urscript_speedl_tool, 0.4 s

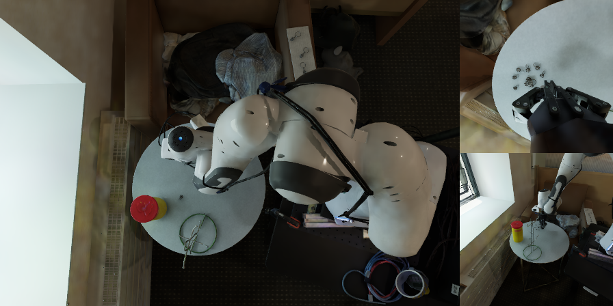R -124 1062 147, 1 100 0, 65 -1 -76, 11. Camera 1011, 0 99 15, 100 0 0

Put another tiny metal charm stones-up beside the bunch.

speedl(in_tool([-0.001, 0.000, 0.003, 0.00, 0.00, 0.00]), a=5)
rq_move(254)
